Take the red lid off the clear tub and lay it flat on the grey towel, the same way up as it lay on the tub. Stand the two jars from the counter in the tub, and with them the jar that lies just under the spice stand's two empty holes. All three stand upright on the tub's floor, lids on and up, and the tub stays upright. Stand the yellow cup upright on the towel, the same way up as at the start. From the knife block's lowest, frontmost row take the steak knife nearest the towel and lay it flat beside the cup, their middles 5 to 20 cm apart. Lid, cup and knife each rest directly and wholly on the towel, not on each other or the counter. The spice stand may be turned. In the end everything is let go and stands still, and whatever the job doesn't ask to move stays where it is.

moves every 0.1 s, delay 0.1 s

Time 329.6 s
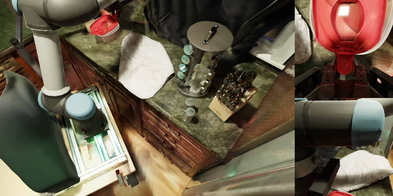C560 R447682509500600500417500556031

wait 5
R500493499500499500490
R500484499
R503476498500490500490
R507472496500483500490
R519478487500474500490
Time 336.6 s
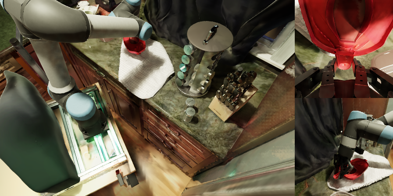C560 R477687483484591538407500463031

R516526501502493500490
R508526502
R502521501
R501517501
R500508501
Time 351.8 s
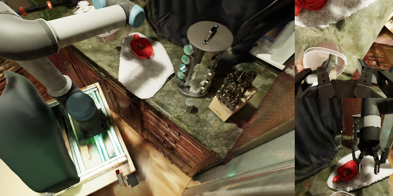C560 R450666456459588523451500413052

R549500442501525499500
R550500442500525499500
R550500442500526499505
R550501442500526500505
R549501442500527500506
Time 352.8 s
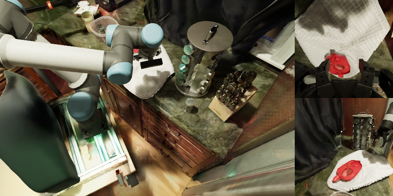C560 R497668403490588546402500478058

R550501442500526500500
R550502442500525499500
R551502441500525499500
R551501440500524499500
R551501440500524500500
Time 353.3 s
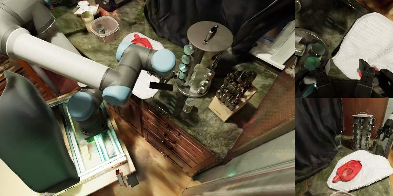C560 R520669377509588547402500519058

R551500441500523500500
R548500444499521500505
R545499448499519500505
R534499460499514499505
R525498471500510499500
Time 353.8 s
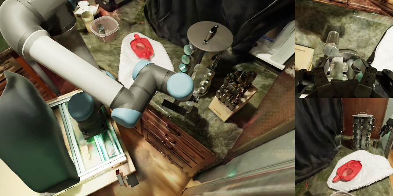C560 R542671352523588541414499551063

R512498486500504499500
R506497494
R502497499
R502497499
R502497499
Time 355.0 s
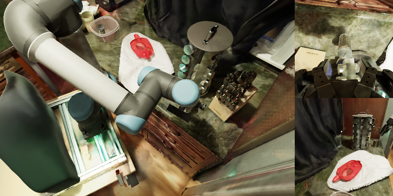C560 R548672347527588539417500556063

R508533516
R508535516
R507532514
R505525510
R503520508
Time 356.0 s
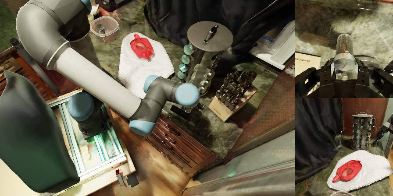C560 R553687354527588539417501556041

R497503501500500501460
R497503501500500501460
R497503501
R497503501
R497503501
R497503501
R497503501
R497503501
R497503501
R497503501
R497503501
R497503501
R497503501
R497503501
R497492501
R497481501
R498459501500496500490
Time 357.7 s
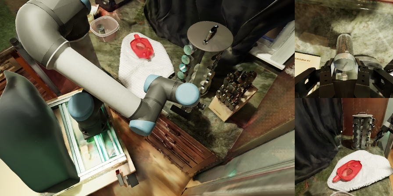C560 R552685354527588539417500556041

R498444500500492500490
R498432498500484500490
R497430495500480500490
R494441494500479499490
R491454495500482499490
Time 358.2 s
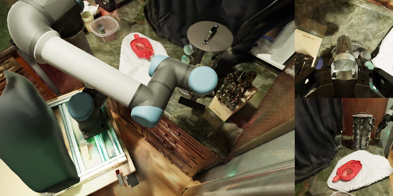C560 R551659353518588544407500538040

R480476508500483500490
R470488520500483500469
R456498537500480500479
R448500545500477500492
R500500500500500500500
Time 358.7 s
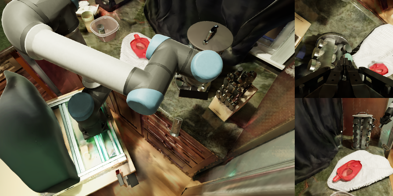C560 R536649363503588547400500505001

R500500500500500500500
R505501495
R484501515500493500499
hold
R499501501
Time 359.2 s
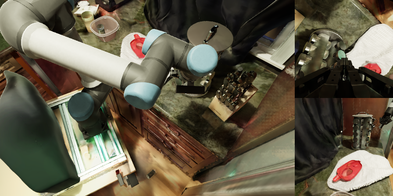C560 R537649363503588547400501505001

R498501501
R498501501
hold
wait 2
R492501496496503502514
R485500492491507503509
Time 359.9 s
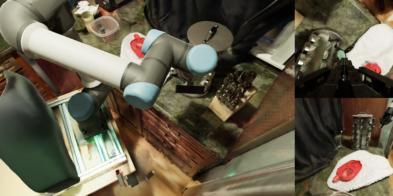C560 R536649363503588547400500506001

R471500484482513505531
R463499480477517506521
R457499477474519506540
R458499477474519506532
R468499482480515505530
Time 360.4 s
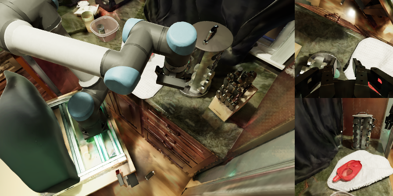C560 R522649355503599517404498529039

R477499487485511504518
R490500494493505502509
R495500497497502501500
hold
hold
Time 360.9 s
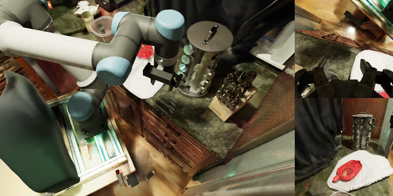C560 R514649351499600500409499541063

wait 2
R504503490500502500500
R508505480500505500500
R516511461500510500500
R521515449500513500500
R525521437500515500500
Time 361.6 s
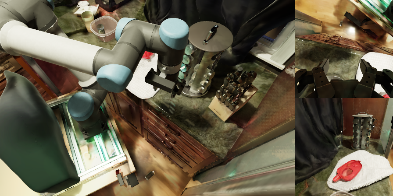C560 R519652339499600500414500550063

R526523434500516500500
R523534436500515500500
R521543441500513500500
R514556452500509500500
R510563460500506500500
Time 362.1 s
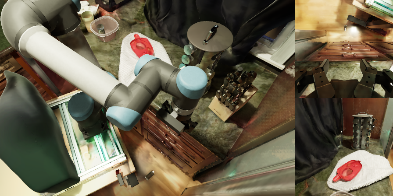C560 R528666314500600500425500566063

R504571471
R502574477
R500575481
R500575481
R502575482
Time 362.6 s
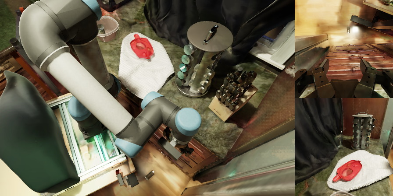C560 R531698301500600500428500569063

R504575483
R508576485
R511576485
R514575486
R514575486
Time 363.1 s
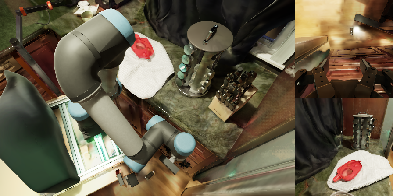C560 R534732294500600500428500569063

R514573487
R514571487
R512567489
R511564490
R509563491
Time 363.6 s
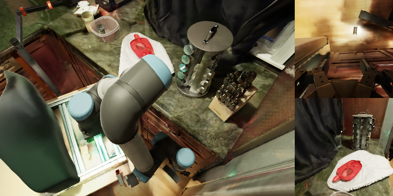C560 R540764288500600500428500569063

R509563491
R508563493
R507562494
R504561496
R502560497
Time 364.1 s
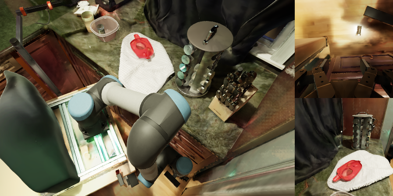C560 R544793285500600500428500569063

R501558498
R501557499
R500546499
R500535499
R500517499
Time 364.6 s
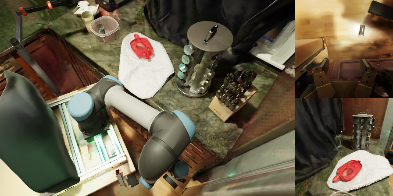C560 R545817285500600500428500569063

R500508500
hold
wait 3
R500512500
R500522501
R500540502
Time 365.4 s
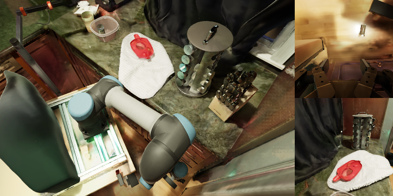C560 R545823285500600500428500569063

R499550503
R499558504
R499558504
R499555504
R498552504
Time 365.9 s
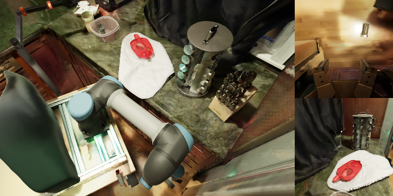C560 R544848286500600500428500569063

R497548505499500501500
R496546506
R495544507498500502500
R495544507498500502500
R494543507497500502500
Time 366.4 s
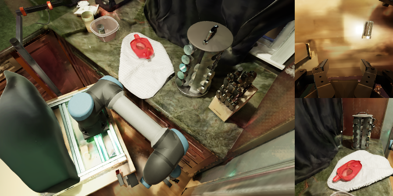C560 R543867288498600498428500569063

R493543507498500502500
R492536506498500502500
R492531506498500502500
R490527505497500502500
R490527506497500502500
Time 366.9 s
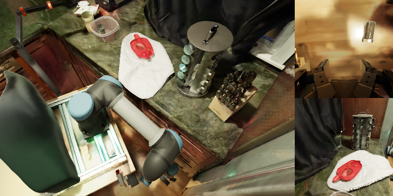C560 R539884290495600494428501569063

R489527505497500502500
R489527506498500502500
R488526506498500502500
R488525507498500502500
R488523506497500502500
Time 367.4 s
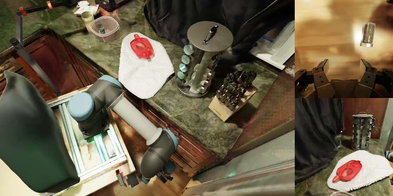C560 R534897293492599490428502569063

R488521506498500502500
R487519506498500502500
R487518506
R487518506498500501500
R487517506
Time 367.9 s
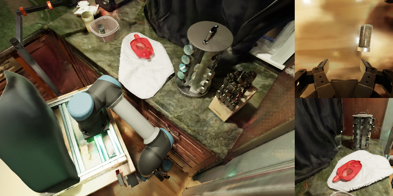C560 R528906295490599487428502569063

R486517507498501502500
R486516507
R485516507499502502500
R485515508499502502500
R484515508499503502500
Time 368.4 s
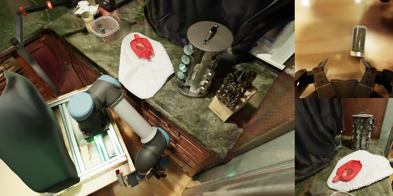C560 R522914298487598485429502571063

R484514508499504502500
R484514509500504502500
R484514509500504503500
R485513508500503503500
R485512507499503502500
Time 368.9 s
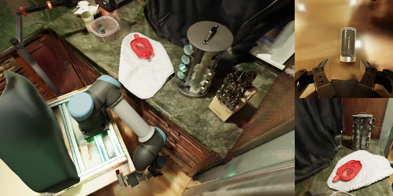C560 R514920302483597485434500575063

R491507505
R496503503
hold
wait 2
R503507499
R505514498
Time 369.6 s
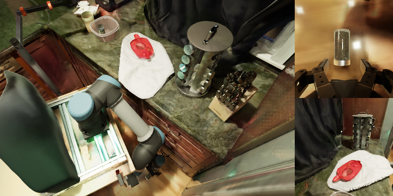C560 R512922303482597484435500576063

R505519498
R503518499500500501500
R501516500
R500515501
R499514501
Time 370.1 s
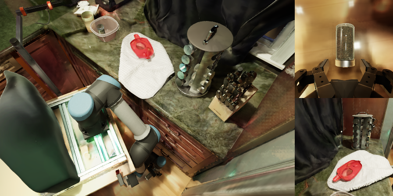C560 R514930302481597484435500576063

R499514501
R499508500500500500460
R499503500500500500460
R500500500500500500460
R501500500500500500460
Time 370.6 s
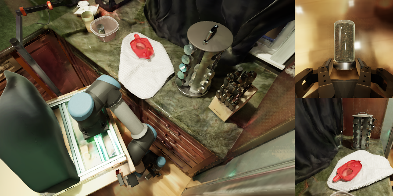C560 R514934303481597484435500576041

R501500499500500500460
R500500500500500500460
R500500500500500500460
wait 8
R500492500
R500484500
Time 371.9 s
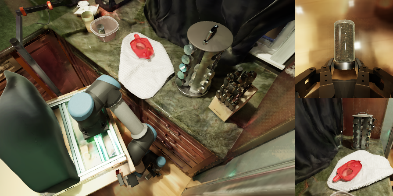C560 R514933303481597484435500576041

R501477499
R503475498
R506475496
R509475495500499499490
R515478492500497498490
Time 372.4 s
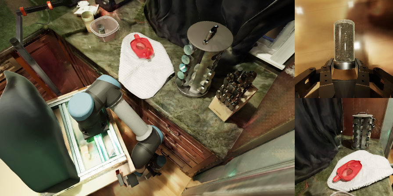C560 R514924303481597484435499576041

R519479490501496497490
R522481488501496497490
R521481489501496497490
R521481489500496497490
R521480489500496496490
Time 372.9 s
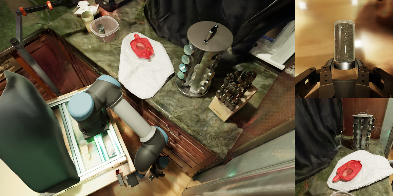C560 R521915300485598485430501572041

R521479489501497497490
R520479489501498497490
R519478490502499498490
R518477490
R518476491502500498490
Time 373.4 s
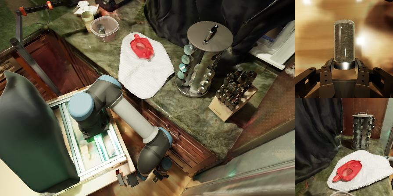C560 R530906296490599487428502569041

R517477491
R517474491502500498490
R517471491503500498490
R516468492504500497490
R515467492503500497490
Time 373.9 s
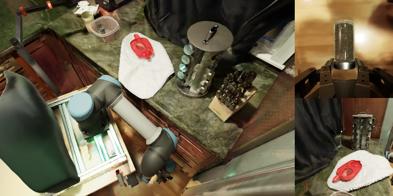C560 R536896293492599490428501569041

R515466491503500497490
R515466491503500498490
R514464491503500498490
R512462492502500498490
R510455492502500497490
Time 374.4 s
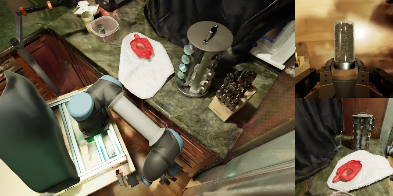C560 R541881290495600496428500569041

R509451491502500497490
R508447491
R508448491502500498490
R507446492
R506445492
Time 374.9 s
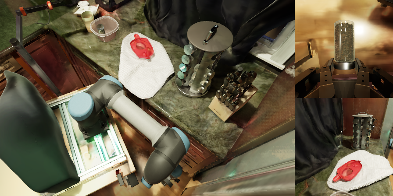C560 R544857287499600500428499569041

R504442493
R503441493
R502440494
R502440494
R502448495
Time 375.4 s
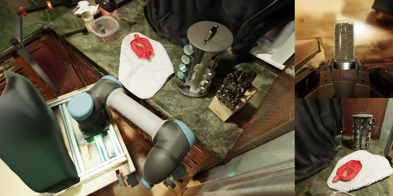C560 R545831285499600500428499569041

R502456496
R501475498
R501488498
R501498498
R500498498
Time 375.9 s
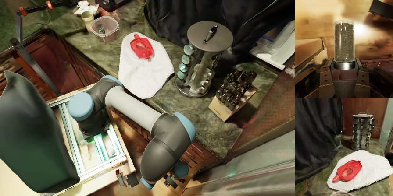C560 R545820285499600500428499569041

R501498498
R501498498
R501499499
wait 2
R500488500
R500477500
R499458500
R498447500
R497438502
R496437502
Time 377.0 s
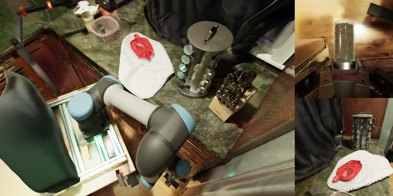C560 R545804284499600499428500569041

R494434505
R492431506
R490427509
R489426509
R488425511
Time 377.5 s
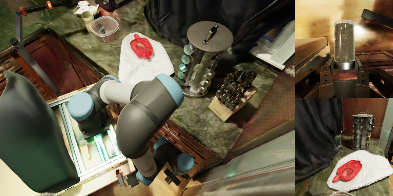C560 R542772287499600499428500569041

R487426512
R485427513
R484427514
R484427515
R484427516
